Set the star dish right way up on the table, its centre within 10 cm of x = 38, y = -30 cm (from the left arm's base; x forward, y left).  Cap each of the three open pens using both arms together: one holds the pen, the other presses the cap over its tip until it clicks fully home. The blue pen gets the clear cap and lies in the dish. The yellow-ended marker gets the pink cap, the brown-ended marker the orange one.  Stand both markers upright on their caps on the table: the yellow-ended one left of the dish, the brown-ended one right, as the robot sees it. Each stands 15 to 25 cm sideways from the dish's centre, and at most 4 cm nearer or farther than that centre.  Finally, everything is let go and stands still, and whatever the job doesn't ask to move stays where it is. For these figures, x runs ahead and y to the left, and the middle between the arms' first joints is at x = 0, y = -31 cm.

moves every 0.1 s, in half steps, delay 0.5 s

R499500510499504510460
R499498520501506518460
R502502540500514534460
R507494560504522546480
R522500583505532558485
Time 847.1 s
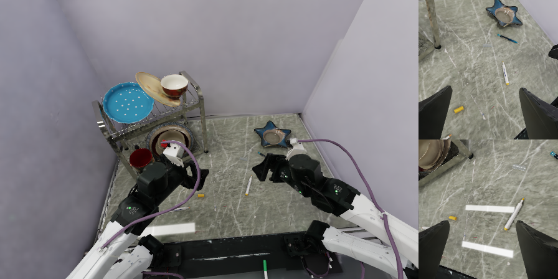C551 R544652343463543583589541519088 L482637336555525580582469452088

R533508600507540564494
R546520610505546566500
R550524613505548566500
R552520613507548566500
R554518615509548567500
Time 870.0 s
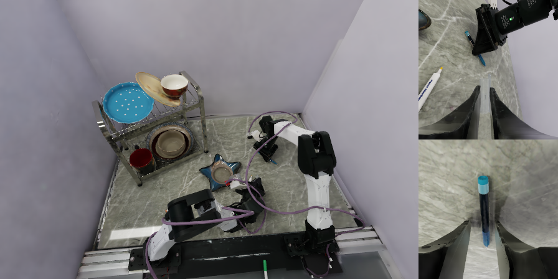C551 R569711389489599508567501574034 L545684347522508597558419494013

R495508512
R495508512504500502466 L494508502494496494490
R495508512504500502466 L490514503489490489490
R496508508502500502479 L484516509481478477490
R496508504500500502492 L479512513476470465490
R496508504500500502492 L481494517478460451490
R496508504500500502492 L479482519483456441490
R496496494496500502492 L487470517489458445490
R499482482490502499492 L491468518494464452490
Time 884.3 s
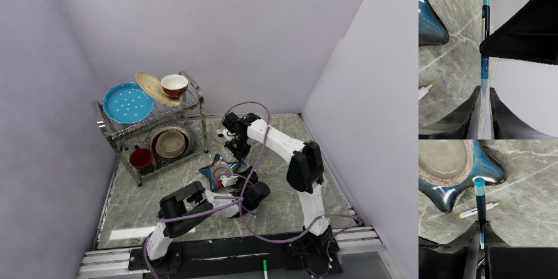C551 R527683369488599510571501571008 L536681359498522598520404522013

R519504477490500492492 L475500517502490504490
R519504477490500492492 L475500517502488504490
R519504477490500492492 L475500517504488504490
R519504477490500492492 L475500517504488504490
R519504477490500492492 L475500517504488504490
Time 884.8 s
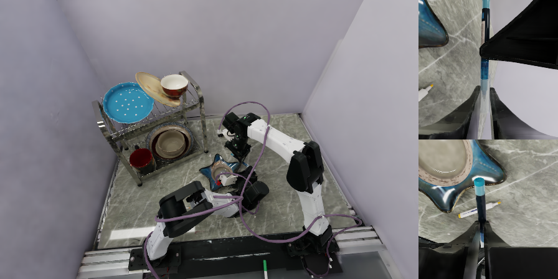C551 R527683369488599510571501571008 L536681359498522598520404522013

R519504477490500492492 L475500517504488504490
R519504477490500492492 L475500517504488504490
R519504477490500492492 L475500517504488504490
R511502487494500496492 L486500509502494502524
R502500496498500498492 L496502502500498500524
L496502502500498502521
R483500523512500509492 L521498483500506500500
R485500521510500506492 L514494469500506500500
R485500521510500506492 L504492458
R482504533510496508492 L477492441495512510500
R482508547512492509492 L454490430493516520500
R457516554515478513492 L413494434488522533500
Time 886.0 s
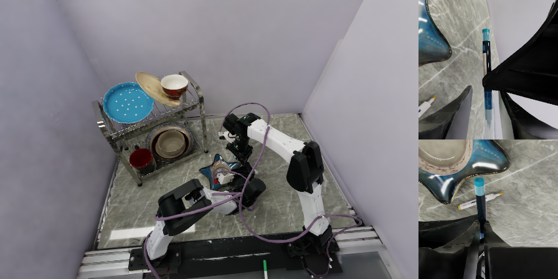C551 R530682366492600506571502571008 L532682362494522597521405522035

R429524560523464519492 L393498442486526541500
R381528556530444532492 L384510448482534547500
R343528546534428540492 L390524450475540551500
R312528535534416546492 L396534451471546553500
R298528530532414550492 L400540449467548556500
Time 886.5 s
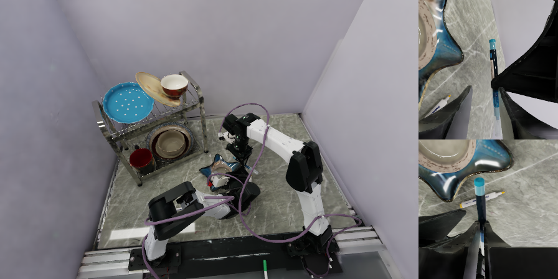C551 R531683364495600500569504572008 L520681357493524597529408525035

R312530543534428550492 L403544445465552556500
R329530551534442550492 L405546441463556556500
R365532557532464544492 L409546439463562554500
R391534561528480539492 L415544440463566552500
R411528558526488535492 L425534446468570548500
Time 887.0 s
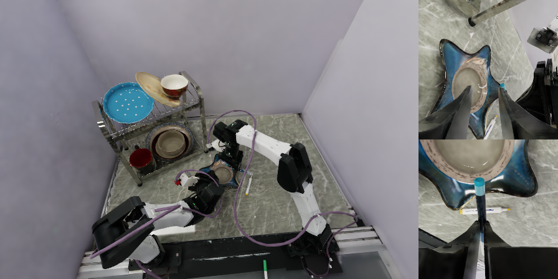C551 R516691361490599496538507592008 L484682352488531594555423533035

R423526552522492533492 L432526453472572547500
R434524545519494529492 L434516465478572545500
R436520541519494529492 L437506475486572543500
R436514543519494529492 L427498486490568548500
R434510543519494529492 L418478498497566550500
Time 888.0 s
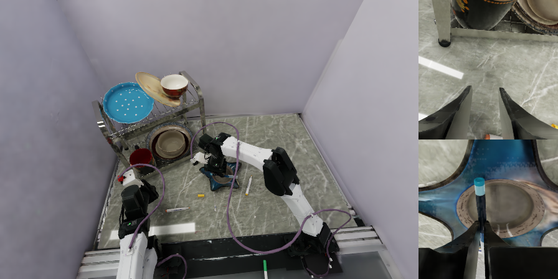C551 R504702360484599496515507599008 L419688337477549584590477538035

R434500547521496529492 L385458642523524529500
R436498547521496529492 L426472664525526521500
R440496545519498527492 L455490670523526513500
R442496545519498527492 L493498648520528507500
R442496545519500525492 L514498623516528501500
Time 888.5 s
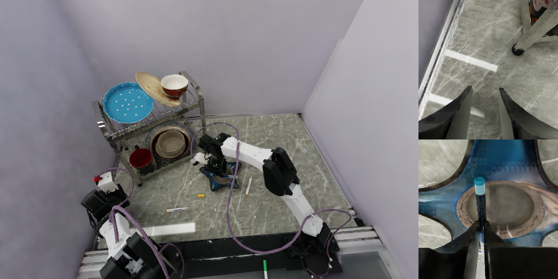C551 R504702360483598496515507599008 L387692333470557576592498538035

R442496545519500525492 L519480595518524501500
R442496545519500525492 L520466581520522503500
R444496545519500525492 L522462573520520503500
R444496545519500525492 L524464571520520503500
R444496545519500525492 L526466571518522501500
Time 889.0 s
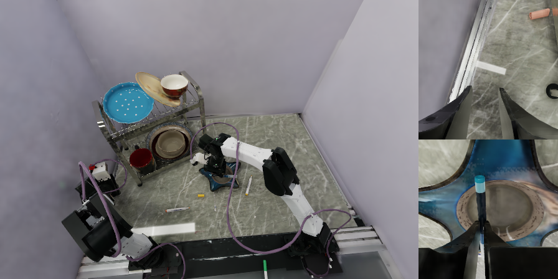C551 R503702360482598495514507599008 L376700349472558577594501534035

R444496545519500525492 L527466569518522501500
R444498545519500525492 L525470563516520501500
R444496545519500525492 L522478543514516499500
R444496545519500525492 L517490523508510496500
R444496545519500525492 L510498508504506496500
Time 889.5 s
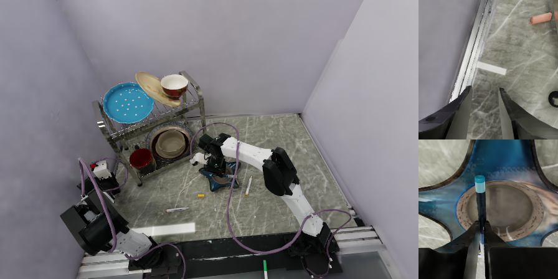C551 R503702360482598495513507599008 L375700352471556577594502534035

R444498545519500525492 L506500502
R444496543519500525492
R444496543519500525492
R500500500500500500492 L500500500
hold
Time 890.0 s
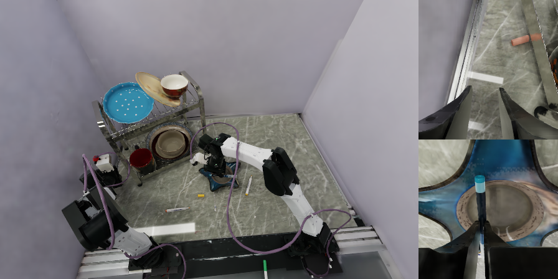C551 R503702360482598495513507599008 L378696360477550583597500526035

hold
hold
hold
R502494498500500500492 L506500504502506500500
R504490494498502498492 L509500512504512502500
R496478500500502502492 L519502525508524502500
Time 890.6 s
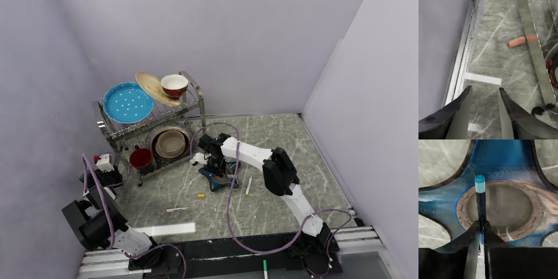C551 R503702360481598495513507599008 L378695360479550584597500525035

R486466509504502508492 L526506537512534505500
R467462522511504521492 L534512548512542507500
R450460540518506531492 L535516554514548507500
R437458551526508541492 L535518560514548507500
R429454556529510552492 L531518560514548507500
R429452558529512554492 L525518555512542505500
R429452560529512554492 L522518549512536505500
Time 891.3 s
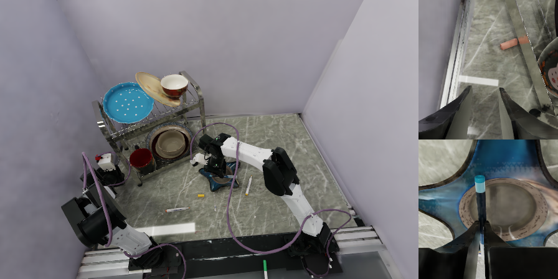C551 R503702358482598492512510599008 L381697364488548587599497515035

R437462557526512545492 L514514537508526504500
R453472552524512535492 L511512525506518504500
R468480542519512525492 L509506512504512504500
R478490537515512517492 L508502504504508502500
R484492529511512513492 L506502500502506502500
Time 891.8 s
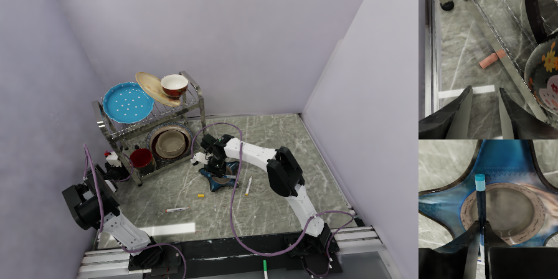C551 R499702360469595497512507599008 L385702375510543590600498490035

R491494524510510508492 L506502500502506502500
R495492522508510506492 L504504498
R497492520506510504492 L504504498
R497492520506510504492 L504504498
R497492520506510504492 L502504498
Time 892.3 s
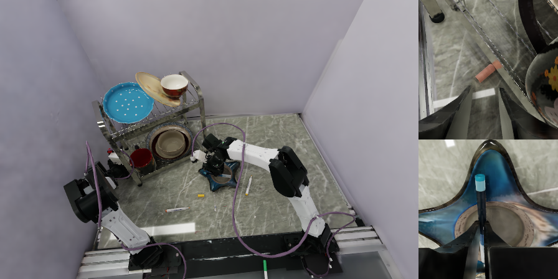C551 R495703363459591502512503599008 L386703378514542590599498485035

R497492520506510504492
R497492520506510504492 L500500500
R497492518506510504492
R499492516506510502492
R499490514506506502492
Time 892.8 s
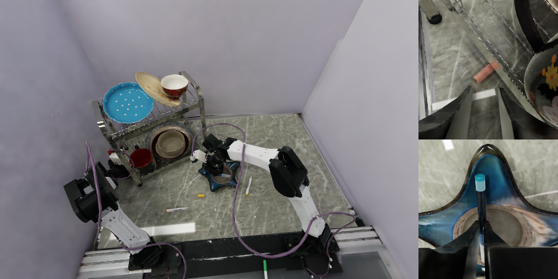C551 R495703363458591503512502599008 L386704378516541590599499483035

R501490510504504500492
R502490508
R502490506
R500490506
R500490504
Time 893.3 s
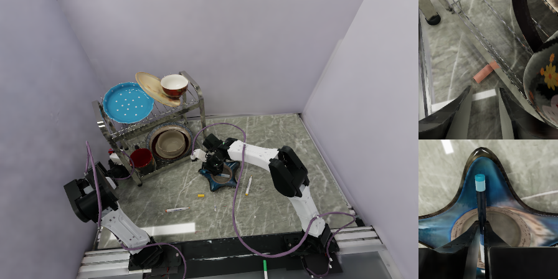C551 R494703364456590505515502599008 L387704378516541590598499482035

R500490504
R500490504
R500490504
R498490504
R498490502
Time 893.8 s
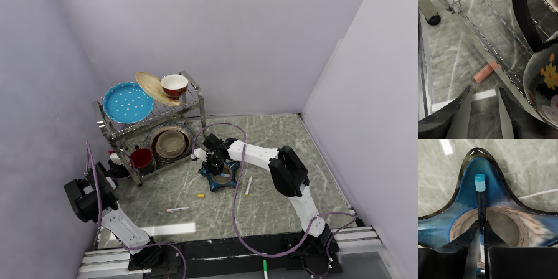C551 R495703364457590506516502599008 L387704378516541590598499482035

R498490502
R498490502
R496490502
R496492500
R494492500
R494494500
R494494500
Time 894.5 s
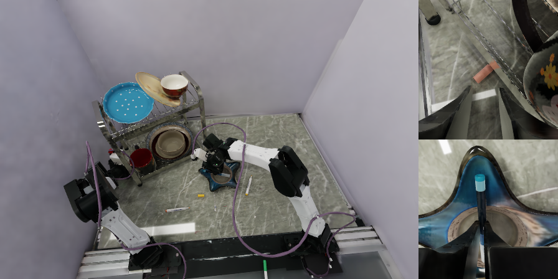C551 R495703365458590506517501599008 L387704378516541590598499482035

R494494500
R494496498
R494496498
R496498498
R496500498
R496502498
R496502498
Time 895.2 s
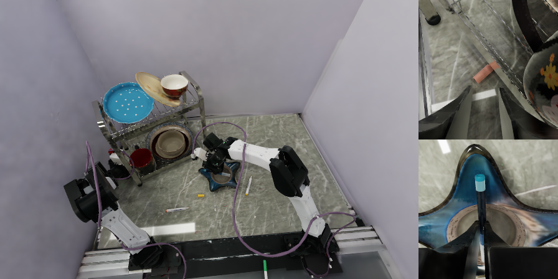C551 R495702365458590507517500599008 L387704378516541590598499482035

hold
hold
hold
R498502500502500500530 L500496504506502500494
R498502500502500500530 L499490510510504501494
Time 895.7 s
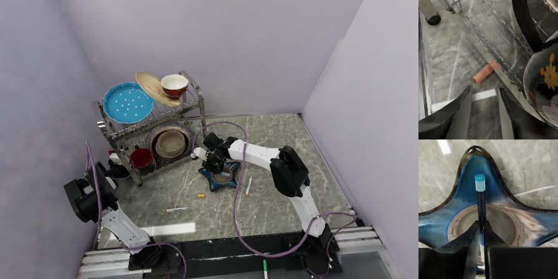C551 R495702365457590507517501599008 L386704378516541590598499482035

R498502500502500500527 L501486516518508501500
L507486522524512499500
R510492491496498496500 L509490522530516496500
R523482483492498492500 L511492523532520494500
R533458480497482488500 L507500514526518493500
R539434478503468486500 L499504510522514493500
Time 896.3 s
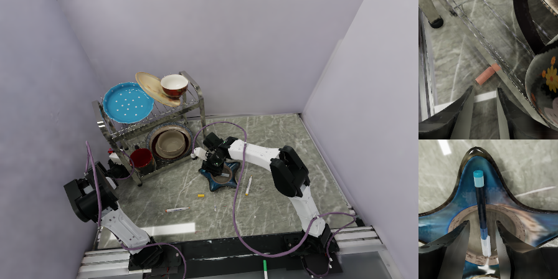C551 R495702365457590507517501599037 L386703379516539591598502482030

R555428475511442483500 L497502512516510495500
R572436472517422479500 L497504514510506495500
R590462463517408471500 L501504512506504496500
R600488459518402465500 L505502510504504496500
R612518454516402459500 L508500506
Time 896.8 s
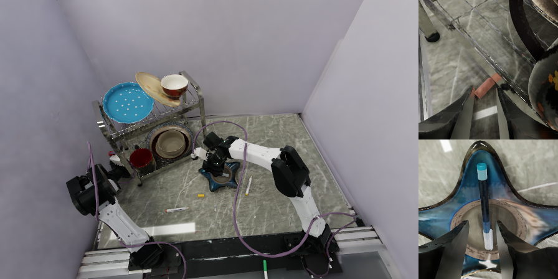C551 R497698364459591505512500599038 L387706383523526594597501476030

R616534456518402455500 L506500502
R616542460518404455500 L504498500
R612542464520404457500 L506500500
R608546463520406457500 L506500500
R606550463520408459500 L506502500
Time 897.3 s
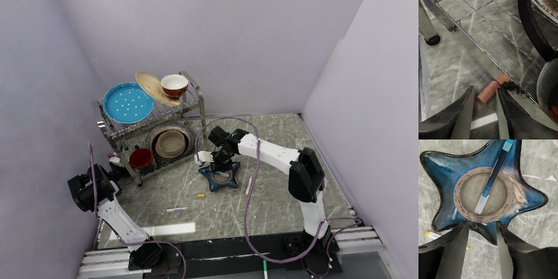C551 R507686359465594500464486592038 L386707385524522595597500475030

R590554467516424465500 L504502498
R576556470512438471500
R555556475503462476500
R545558474497480480500 L504500500
R533544482495490484500
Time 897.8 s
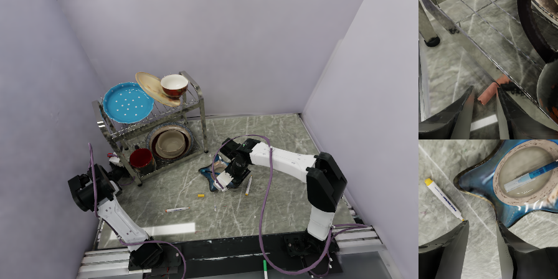C551 R525691351486599499419489558038 L386707385525521595597500474030

R527534485495494486500
R523524489495496486500
R523522487495496486500
R525522487495498486500
R527522487495498486500
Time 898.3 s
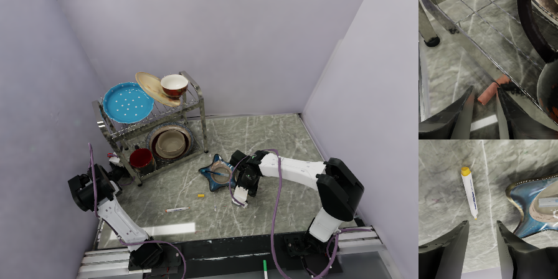C551 R534698347494600501407494538038 L386707385525521595597500474030

R525522487495498486500
R521520487495498488500
R514516491494500492500
R510514493494500494500
R508512492494500496500
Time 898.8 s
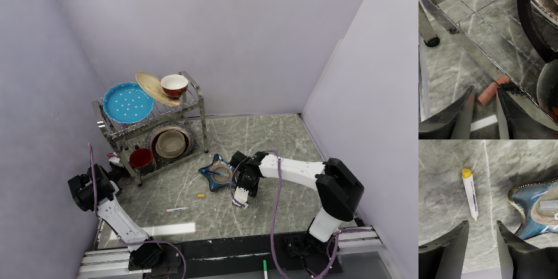C551 R534699347495600502407495537038 L386707385525521594597500474030

R504506494
R502502496
hold
hold
hold
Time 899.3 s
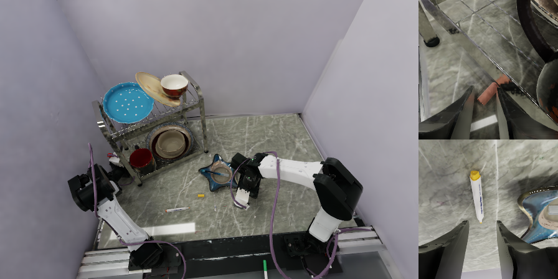C551 R536701346499600500407499536038 L386707385525521594597500474030

R490512503502502504500 L500502498498500500495
R484522509506502506500 L500502498500500500495
R486540507504502506500 L500500500500500500490
R490550505504502504500 L498500500500498502490
R490544505504502504500 L496502500500498502490
R490536505504502504500 L492502500498496504491
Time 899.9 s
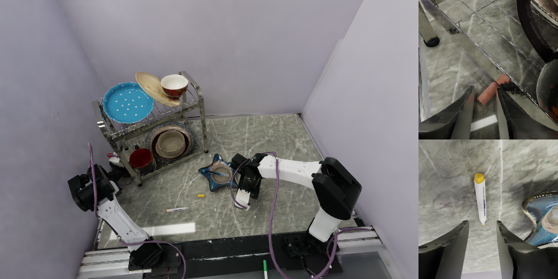C551 R537701346500600500407500536038 L386707385526521594596500474029

R490522507504502504500 L492502502498496504494
R492516506504504504500 L494502502
R492508506504504504500 L492502500
R492508506504504504500 L492502500
R492508506502504504500 L494502500
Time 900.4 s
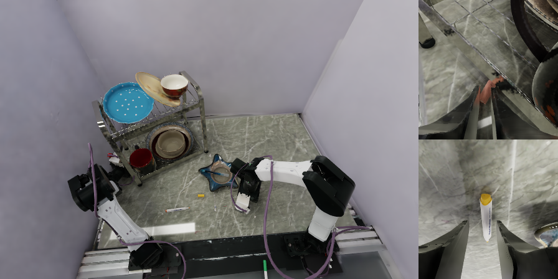C551 R538710344502600497407503535038 L387707385528520594596499472014

R492508506502504504500 L494502500
R492508506502504504500 L494502500
R492508506502504504500 L496502500
R492508506502504504500
R492508506
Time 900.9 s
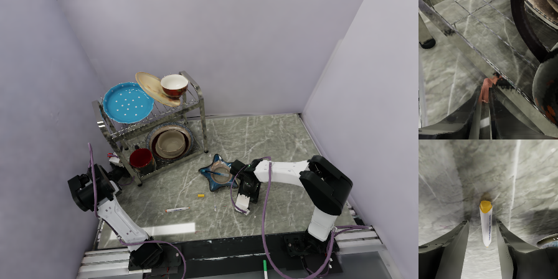C551 R538711344503600497406503535038 L387707385528520594596499472011

R494508504
R494508504
R494508504
R494508502
R494508502
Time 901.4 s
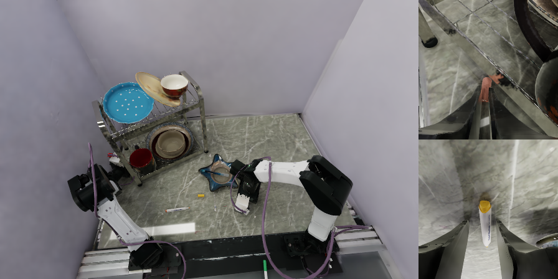C551 R538711344502600498407503536038 L386707385526521594596500473011

R494508502
R496508502
R496506500
R496506500
R496508500
R496508500
R496508500
R496508500500498502462 L500500500500500498490
R496508498500498502462 L500500500500500498490
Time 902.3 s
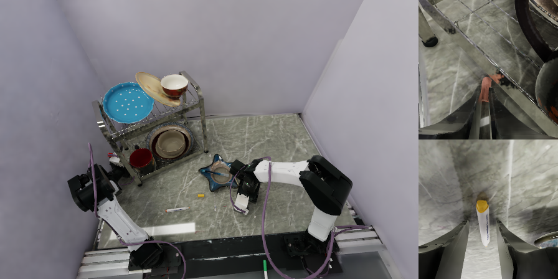C551 R537711345501600499407502537038 L386707385526521594596500473011

R502506494498498500476 L502498492502500500491
R508500490494498498489 L507496484502502500492
R508500490494498498489 L514490461500504500492
R509502488494500498489 L525484439500506498492
R517488479490502494490 L526472415498508496492
R528476467484506491490 L525460403500508496492
R520454463478526495490 L525444401502510496492
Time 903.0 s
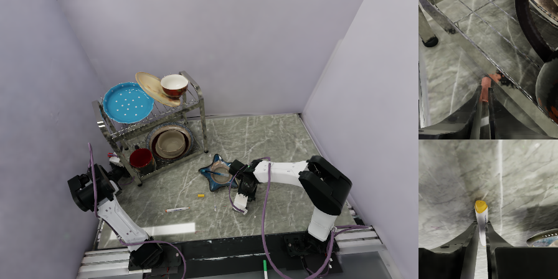C551 R536711346500600501407499536011 L386707385526521594596500473009

R514432461472548499490 L531436401504512496492
R494414470468574504490 L537434406502512494492
R473406483468590508490 L545440404501512490492
R469412488466600508490 L557448405497508486492
R471426484460604504490 L567454407495506482492
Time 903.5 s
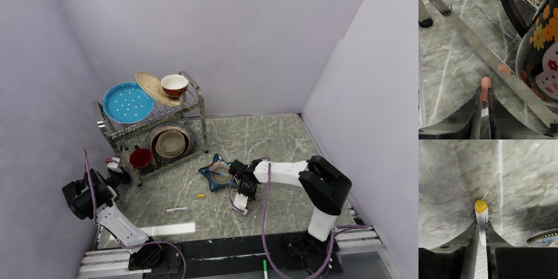C551 R537711344501600499408501538011 L388704371524526594597496476009

R475434481454604500490 L579462412493502480492
R473434483452604500490 L586466416491500476492
R469432484450602499490 L594474423487498473492
R469432484448602497490 L598478429485494471492
R465432484444600495490 L601486435482492469492
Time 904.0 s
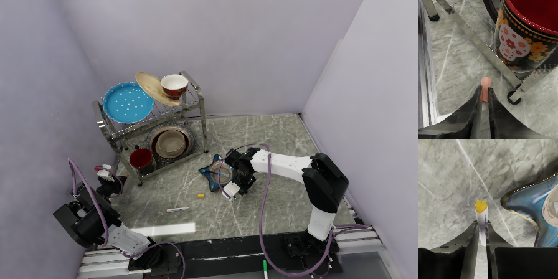C551 R530699344490598485434505575011 L391691354522527594598495479009

R463434486442600495490 L601494437478488465492
R463434488440598493490 L599498441476484463492
R461434488438596491490 L599500445472482459492
R458434492436594491490 L599500449470480458492
R456434494434592491490 L595496453468478458492
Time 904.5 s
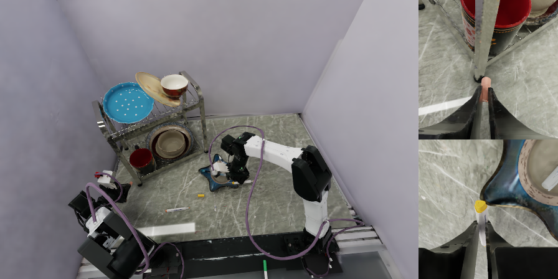C551 R523693346477593472486526596011 L405682340519531593598488484009

R456436496432590489490 L582488458468474460492
R456436500430590488490 L570472463470470466492
R454436504428586488490 L555448475475468473492
R454436506427584488490 L545430482483466479492
R451436510425582488490 L537428490487468483492
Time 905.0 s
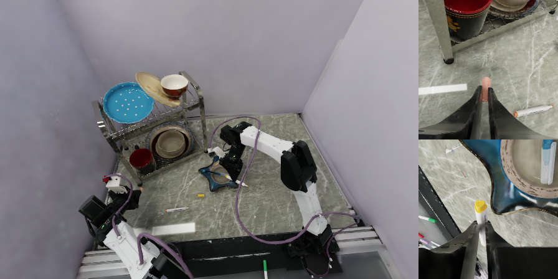C551 R515689348463584461538553576011 L421676331513540591597476497009

R451438512423580488490 L530430496489470483492
R451438514425576488490 L526436499491472486492
R451440520426572490490 L522438503493472486492
R459446514438558493490 L522444507495472486492
R472454507446546495490 L521448511495472486492
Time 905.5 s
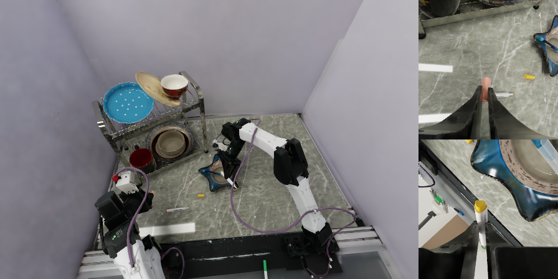C551 R508686350448572453570567525011 L435667325508550586594466510009

R486458493464528498490 L523450513495472486492
R497456484478516501490 L523450515497470486492
R501452488490508505490 L529450517497468484492
R500446494498506508490 L535452520497468482492
R498436500501504510490 L547456520497468478492
